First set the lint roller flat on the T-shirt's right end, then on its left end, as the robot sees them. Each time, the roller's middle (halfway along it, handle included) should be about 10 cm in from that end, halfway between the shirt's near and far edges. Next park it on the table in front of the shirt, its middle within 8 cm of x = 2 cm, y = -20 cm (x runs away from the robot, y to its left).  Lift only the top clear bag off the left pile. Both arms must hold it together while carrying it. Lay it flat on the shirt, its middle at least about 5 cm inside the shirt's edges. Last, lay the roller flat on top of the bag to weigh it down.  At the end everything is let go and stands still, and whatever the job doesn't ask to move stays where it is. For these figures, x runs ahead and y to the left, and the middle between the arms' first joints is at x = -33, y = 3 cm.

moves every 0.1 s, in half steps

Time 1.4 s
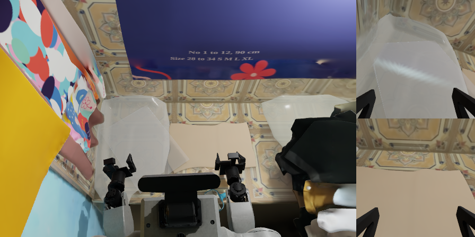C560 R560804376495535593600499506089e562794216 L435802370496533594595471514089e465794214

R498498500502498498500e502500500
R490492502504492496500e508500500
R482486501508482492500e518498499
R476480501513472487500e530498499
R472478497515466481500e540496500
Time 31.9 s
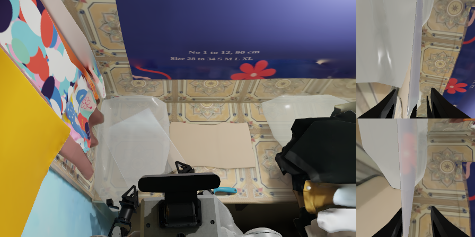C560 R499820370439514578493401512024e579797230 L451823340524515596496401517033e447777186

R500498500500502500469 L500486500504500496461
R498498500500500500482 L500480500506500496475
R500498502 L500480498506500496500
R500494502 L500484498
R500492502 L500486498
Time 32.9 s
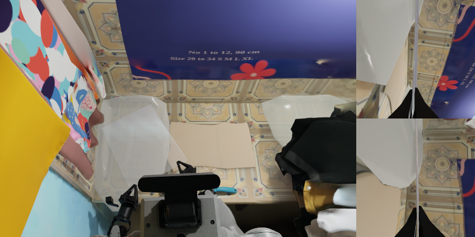C560 R502814369440514579494401512002e580796227 L453815341526511596493401513002e447777185

R547496484500508498498 L536494502
R563498481498512498498 L548496506500506500499
R571498477498514500498 L552494510500506500499
R583494476498516500498 L561492519500510500499
R589492474498518500498 L567492521498510500499
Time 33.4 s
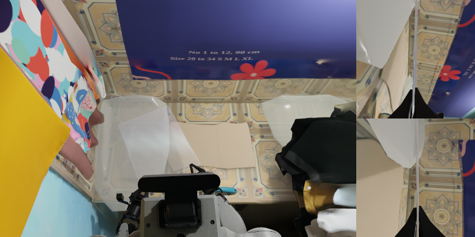C560 R519813365450516585494401515002e585790218 L467814342535512593493401515002e448778187

R593492474498518500498 L575490527498512502499
R595492474498520500498 L577490531498514502499
R595492476498520500498 L578488538500516502499
R595492478498520500498 L580488542500518500499
R593496484498520502498 L580490544498520502499
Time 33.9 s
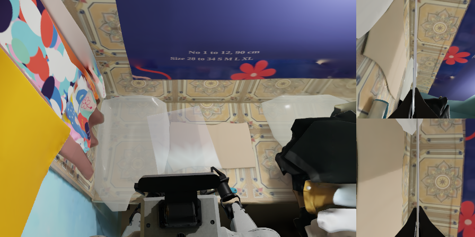C560 R544811361467518593496402517002e589783207 L489812349550514586496402518002e450785196

R589494490498522502498 L578488548498520502499
R582492496498522502498 L576486549500520502499
R578492499498520502498 L574488551500522500499
R570496505498518502498 L568488549500522500499
R566496509498518502498 L564488547500520500499
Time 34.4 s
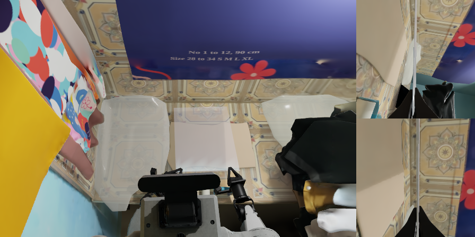C560 R564810360482519597500402519002e589780202 L507809359565515574501402520002e450794212

R557502513498516502498 L556494541500518500499
R552508512498516502498 L550502536500518500499
R540520512498512502498 L541512530500516502499
R534528512498510502498 L533520525498512502499
R526530511500508502498 L523524517498508502499
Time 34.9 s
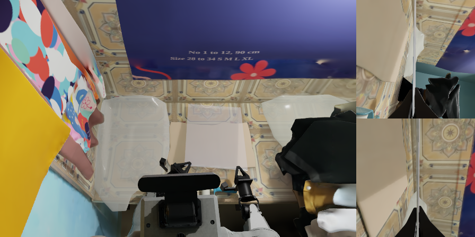C560 R573813363491520598504402521002e587781203 L517812366574517565504402521002e451799225

R522530507500506500498 L520526511500506502499
R514526505 L512522505
R510522504e484510505 L508522502e488504509
R506514504e482508503 L506512500e488502505
R506508502 L502506498
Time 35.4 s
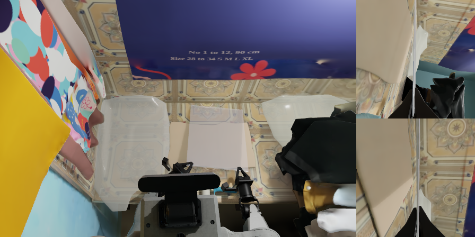C560 R575818363493520598505402521002e584783204 L519817368575517564505402521002e450800228

R504502502
R504502502
R506502502
R504502502
R504500502
R506500502
R504500500
R504500500
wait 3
R502502500498502500528 L502502500500502500529
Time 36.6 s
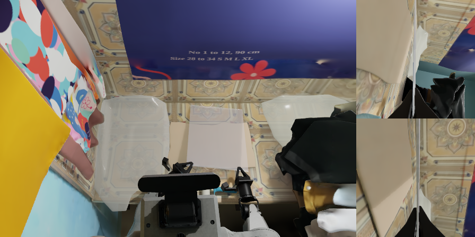C560 R576818363494520598504402520005e584783204 L519817368575517563505402521005e450800228

R502504500496502500528 L502504500500502500529
R496514498488498499521 L498512500498500506522
R486524495480496499500 L498522500493500514500
R486534493468496497500 L498534498491502522500
R484538493462494496500 L500540498491502524500
